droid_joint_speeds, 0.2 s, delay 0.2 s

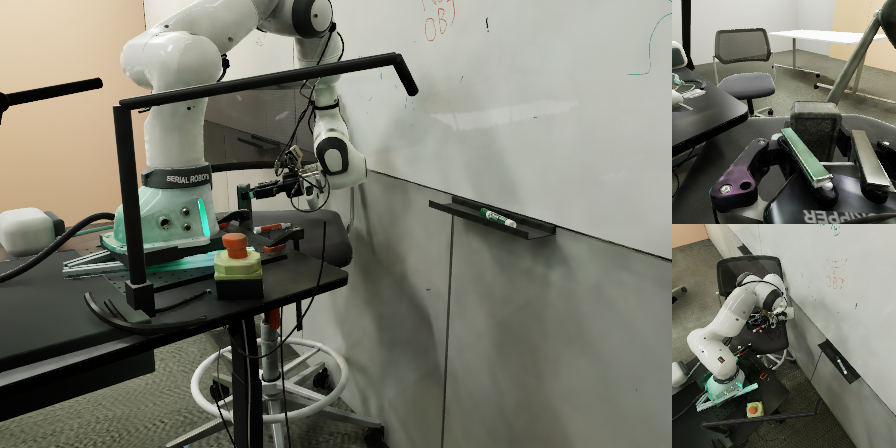R joints 7 56 9 -104 48 96 24, 334 320 25, -74 63 -22, 66 75 -5, 51. Camera -445 -1053 385, 60 75 -28, 78 -63 0

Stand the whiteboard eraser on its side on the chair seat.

[0.01, 0.05, -0.01, 0.05, -0.02, 0.00, -0.02, 0.66]
